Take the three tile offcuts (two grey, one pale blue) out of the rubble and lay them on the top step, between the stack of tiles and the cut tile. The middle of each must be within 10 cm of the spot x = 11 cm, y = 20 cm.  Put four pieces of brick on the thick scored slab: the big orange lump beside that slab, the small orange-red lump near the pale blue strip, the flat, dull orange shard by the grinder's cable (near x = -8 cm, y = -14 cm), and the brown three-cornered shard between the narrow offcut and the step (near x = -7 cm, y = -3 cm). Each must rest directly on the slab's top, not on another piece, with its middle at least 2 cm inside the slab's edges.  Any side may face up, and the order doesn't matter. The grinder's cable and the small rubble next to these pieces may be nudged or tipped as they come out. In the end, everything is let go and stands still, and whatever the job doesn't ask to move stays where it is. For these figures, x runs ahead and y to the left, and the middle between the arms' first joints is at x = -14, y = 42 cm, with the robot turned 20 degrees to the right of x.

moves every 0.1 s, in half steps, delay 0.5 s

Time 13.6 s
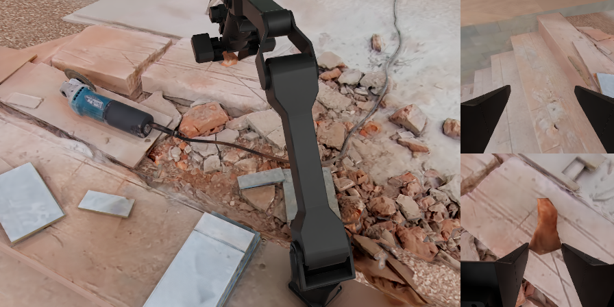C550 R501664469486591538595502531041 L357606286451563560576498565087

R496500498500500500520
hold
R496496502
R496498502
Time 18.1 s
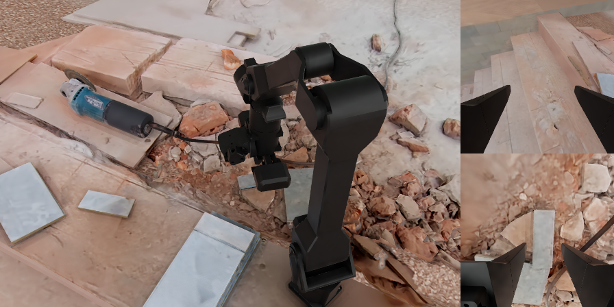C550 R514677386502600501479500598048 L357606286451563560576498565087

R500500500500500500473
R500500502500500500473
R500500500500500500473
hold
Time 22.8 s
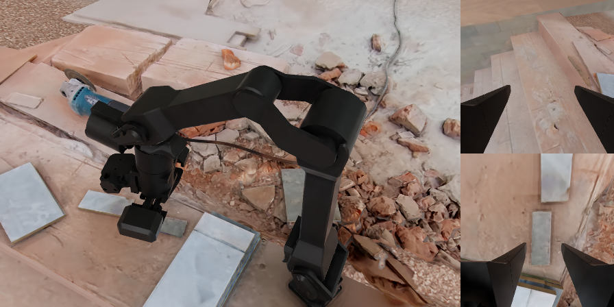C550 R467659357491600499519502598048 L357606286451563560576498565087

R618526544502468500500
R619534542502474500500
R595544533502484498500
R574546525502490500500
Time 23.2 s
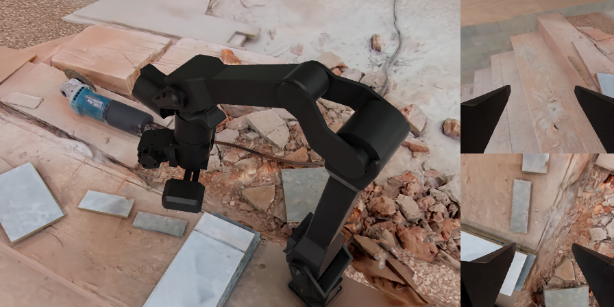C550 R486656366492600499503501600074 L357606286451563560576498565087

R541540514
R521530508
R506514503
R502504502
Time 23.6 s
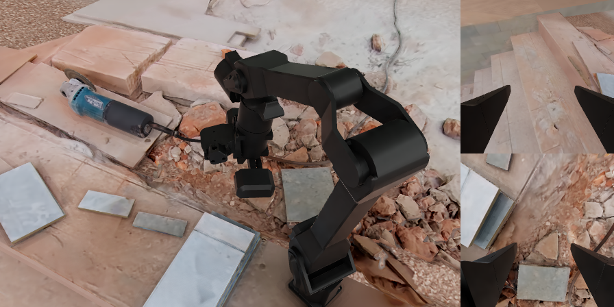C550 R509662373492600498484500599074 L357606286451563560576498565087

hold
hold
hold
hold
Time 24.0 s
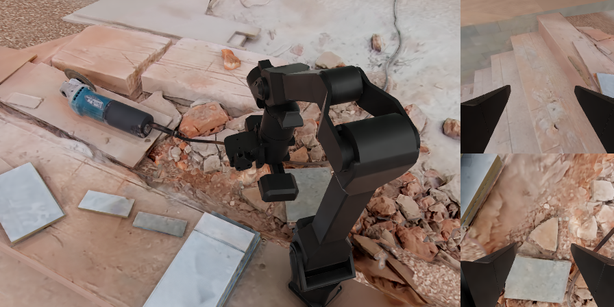C550 R515668375492600499483500599074 L357606286451563560576498565087

R500510500
R498520500
R498540500498504498500
R496554500498508498500
R498554498498508498500
R500548500
R500536500
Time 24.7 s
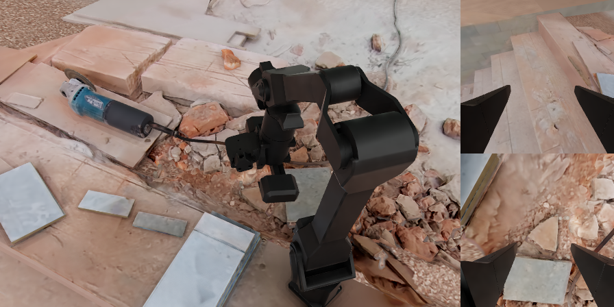C550 R515670375491600499483500598074 L357606286451563560576498565087

R500528500
R502514500500498500460
R502506498500498500460
R500502500500500500460
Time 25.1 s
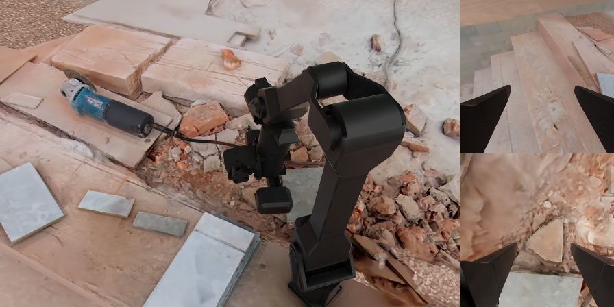C550 R514680375492600498487501599074 L357606286451563560576498565087

R500502500500500500460
R500500500500500500460
R500500500500502500460
hold
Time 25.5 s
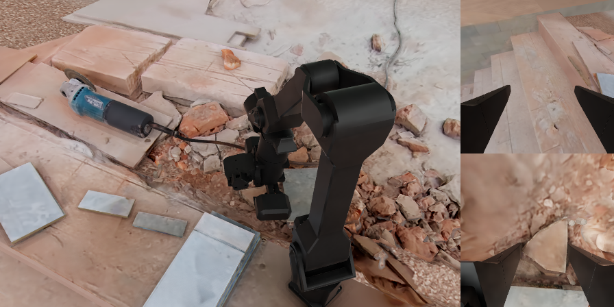C550 R514684375492600498486501599057 L357606286451563560576498565087

hold
hold
hold
R500488500
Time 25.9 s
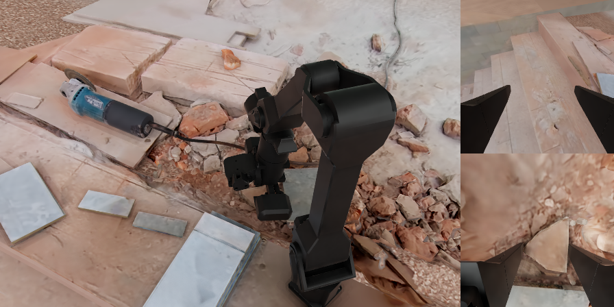C550 R514684375492600498486501599057 L357606286451563560576498565087

R500476500
R499446506
R501424510502504500490
R502420542504512502490
R503426569504518502490
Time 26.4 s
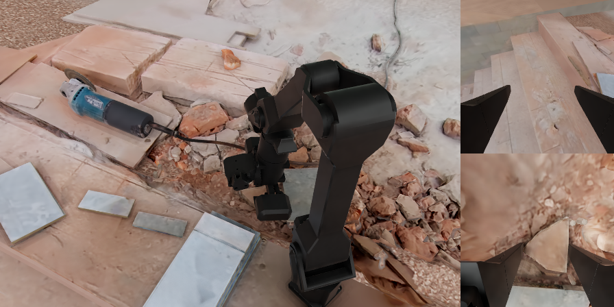C550 R514683375492600498486501599057 L357606286451563560576498565086

R504438601505534507490
R507448619507548509490
R508462625509564511490
R507472619509572513490
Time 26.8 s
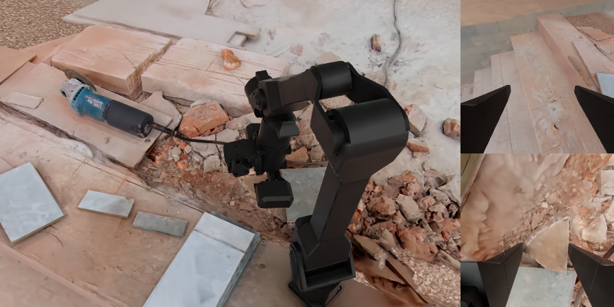C550 R514671378492600499490500599057 L357606286451563560576498565087

R504480609509576513490
R504486603509576513490
R506488599509576513490
R506490599511576513490
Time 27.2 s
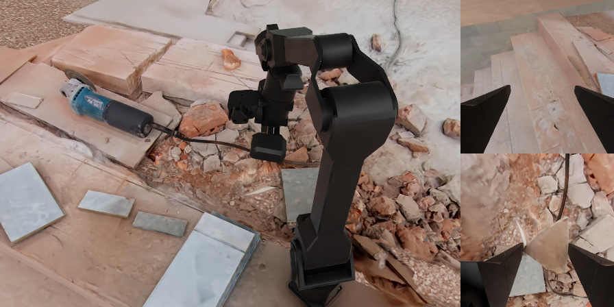C550 R516660401488599506521496598057 L357606286451563560576498565087

R510494605511576513490
R509494613511576513490
R508500625509570513490
R509506634509562511490
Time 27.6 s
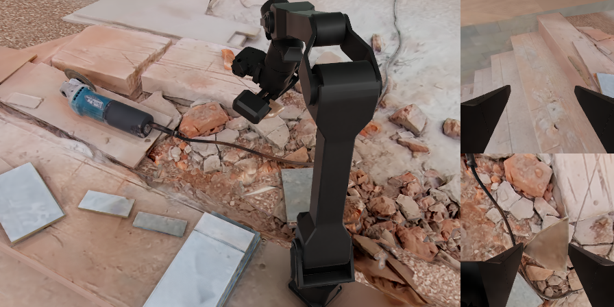C550 R517658423486597519568495573057 L357606286451563560576498565086

R510514628507544509490
R509524617505530507490
R506534585504516502490
R503544555504510502490
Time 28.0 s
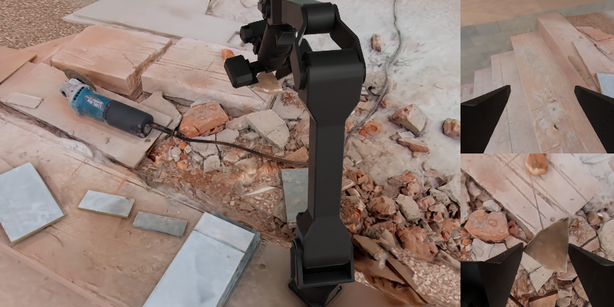C550 R519657447491595531596499529057 L357606286451563560576498565086

R501540526500504500490
R501530510
R502512502500500500521
R502508498498500500521
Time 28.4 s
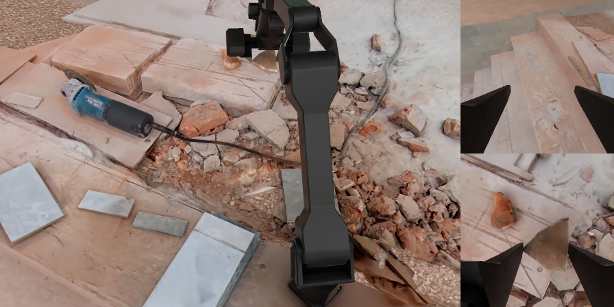C550 R522663469495593536600503506057 L357606286451563560576498565086

R500508496498500500520
hold
hold
hold
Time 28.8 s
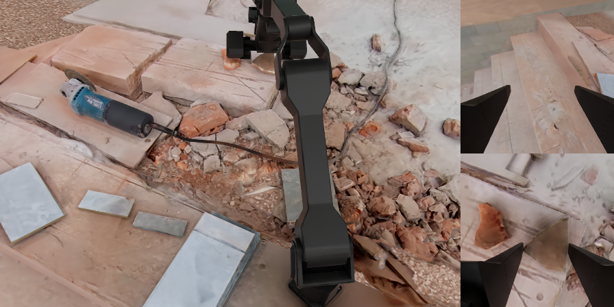C550 R521668473496593538600502505057 L357606286451563560576498565086

hold
hold
hold
hold
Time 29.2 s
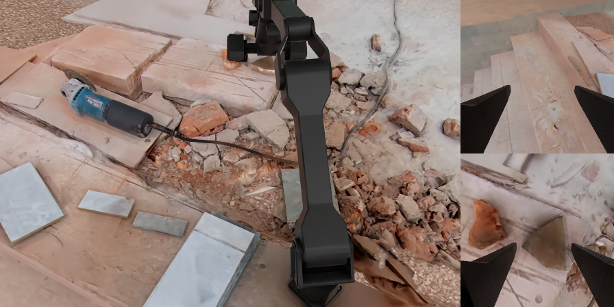C550 R522670472496593536600502504075 L357606286451563560576498565086

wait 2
R500488502
R500474500
R499454486
R501440474498500498500
R500448436495500493500
R503460406493502491500
R504478380489502487500
R507486368486504483500
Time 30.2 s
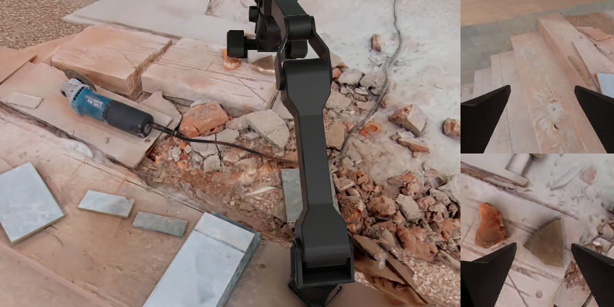C550 R522665471496593536600502504075 L357606286451563560576498565086

R507496362480504476491
R508502360477506472491
R509506360475506469500
R509508360475506469500
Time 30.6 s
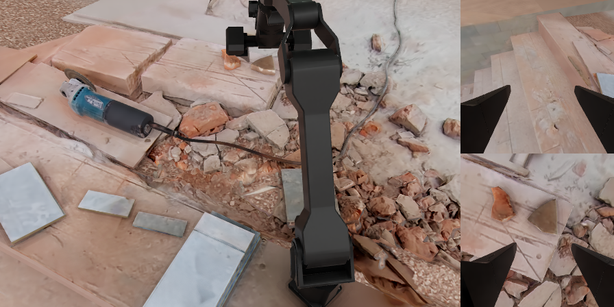C550 R522656455502595531600497504075 L357606286451563560576498565086

R512514358475504471500
R512520358478504474500
R513524365484504478500
R513528367487504485500
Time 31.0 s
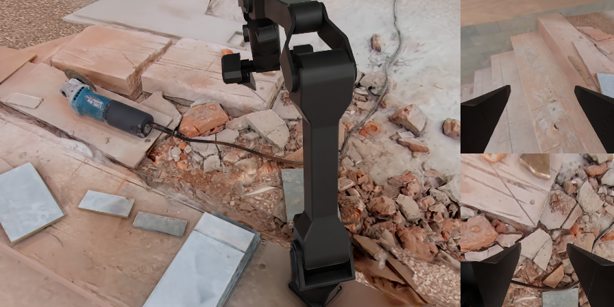C550 R523656428520596517598479503068 L357606286451563560576498565086

R515534387491502491500
R519538405495502493500
R518534443
R513526471
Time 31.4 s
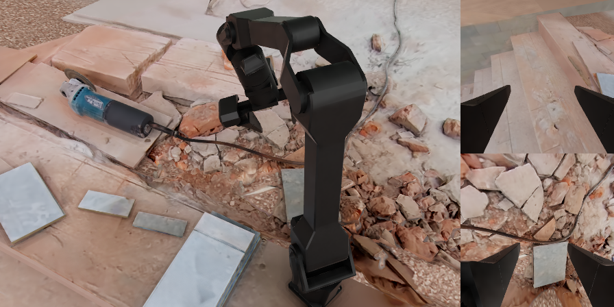C550 R525659400538593502592462504065 L357606286451563560576498565086

R505514490
R502504496
hold
hold
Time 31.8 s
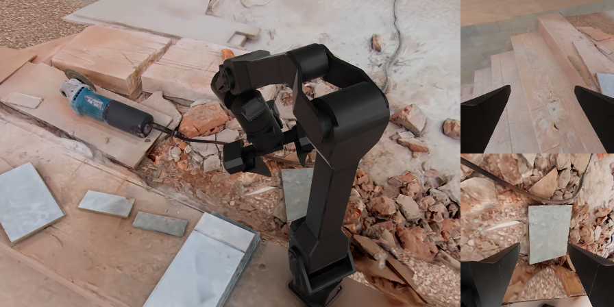C550 R528666381542590497590458505065 L357606286451563560576498565086

hold
R504510500
R508520501
R516536502
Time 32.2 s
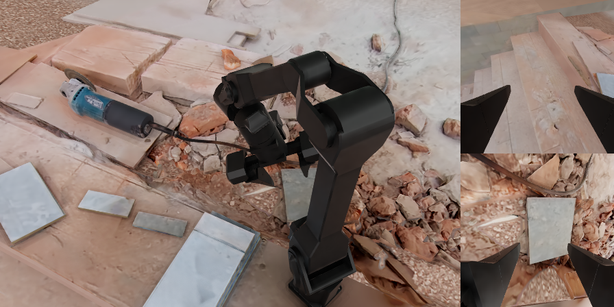C550 R528668380542591498591458504065 L357606286451563560576498565086

R522548502
R522550500
R520544498
R516534500
R514526499
R502516500500502500496
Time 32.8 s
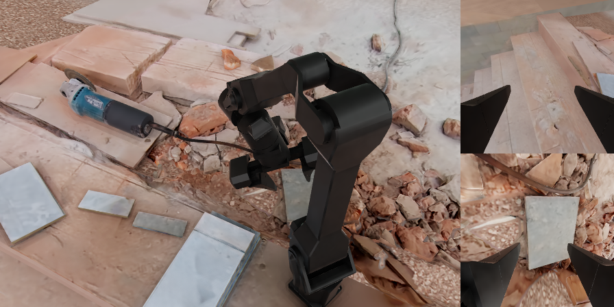C550 R531674380542591498591458504065 L357606286451563560576498565086

R490510499
R486506501500500500485
R488506501500500500490
R496502500500500500460
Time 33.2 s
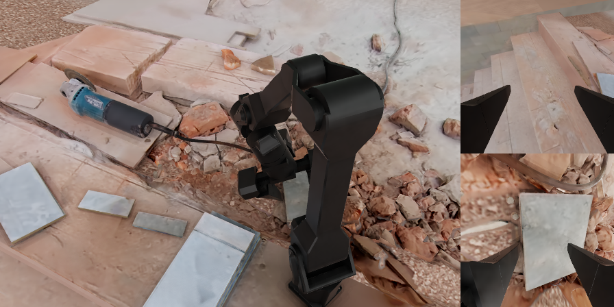C550 R535681380542591498591458504065 L357606286451563560576498565086

R496502500500500502460
R496502498498500502460
R496504498498502502460
R498504498500502502460
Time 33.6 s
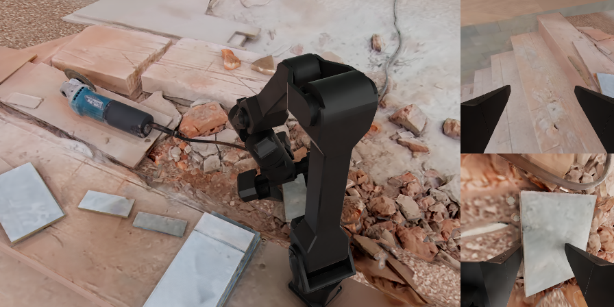C550 R534682380545589498589455504051 L357606286451563560576498565086

R498504498500500502460
R498504496498500502460
R496504498498500502460
R496504498
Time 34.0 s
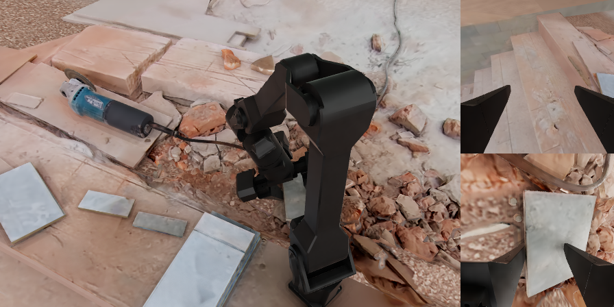C550 R534682380545589498589455504046 L357606286451563560576498565086

R498504498
R498496498
R498488498
R498482500500502502460
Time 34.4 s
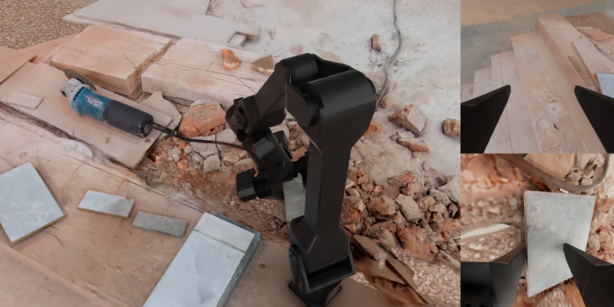C550 R534682380545589499589455504046 L357606286451563560576498565086

R498482496498502502462
R500478498498500502466
R502474498500500502470
R504470498500500502475
R508466501500500502478
R514462499500500502481
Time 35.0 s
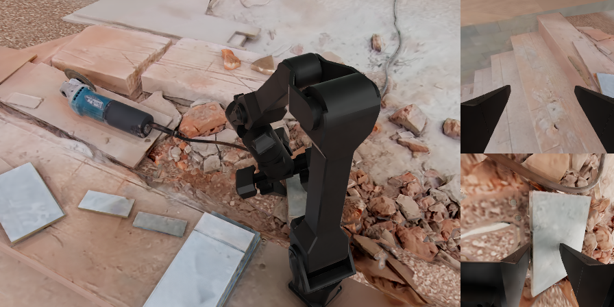C550 R533679380544590498590456504032 L357606286451563560576498565086

R518460500500500502483
R528458501500500500486
R536458501500500500488
R540454502500500500490
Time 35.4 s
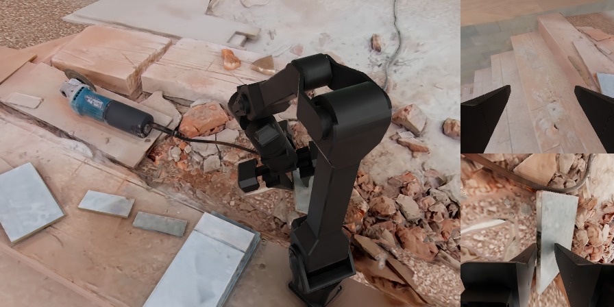C550 R535673380544590498590456504018 L357606286451563560576498565086

R542450500500500500493
R534434501500500500495
R526422501
R498426496500498500500
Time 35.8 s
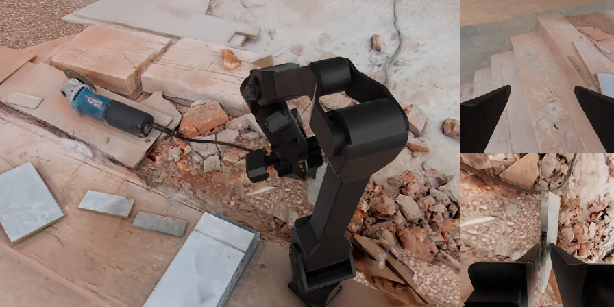C550 R540664380543590498590457504008 L357606286451563560576498565086

R477436492500494500496
R442448480500490500496
R416458472502486500496
R391468463504476500496
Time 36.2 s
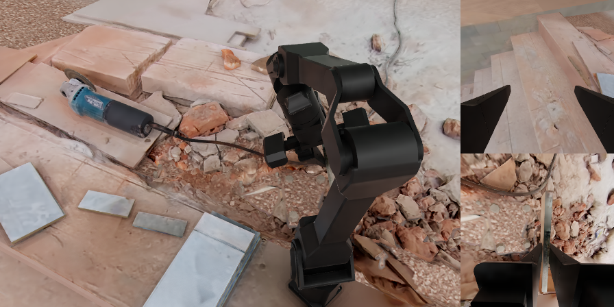C550 R547652380542591497591458503006 L357606286451563560576498565086

R381474460506468501496
R375478458512456505496
R375482460515448508496
R373488458508436505496
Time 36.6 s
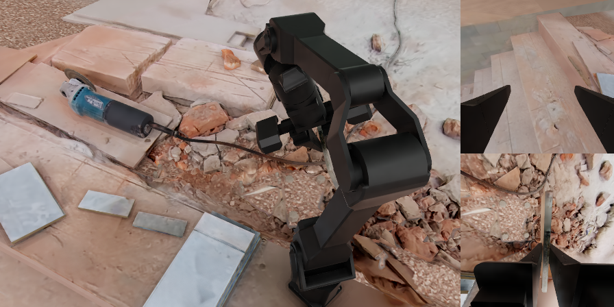C550 R536642377542591500590458510006 L357606286451563560576498565086

R373488458500432500496
R374492456495430493496
R372496455495430489496
R374500456497436492496
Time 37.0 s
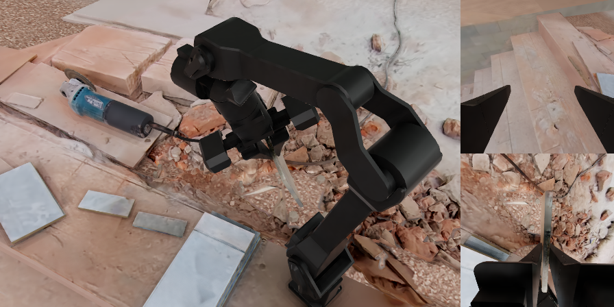C550 R511637367537591518585459532006 L357606286451563560576498565086

R374502456499442494496
R374508454500454496496
R374512454500464500496
R386522455500476502496
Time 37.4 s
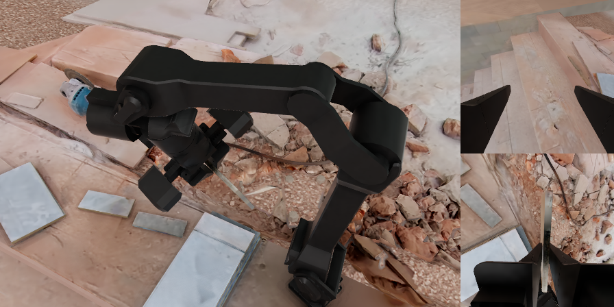C550 R484636357528591532559458569006 L357606286451563560576498565086

R398528458500484500496
R431540467500490500496
R458546476500494502496
R487542489
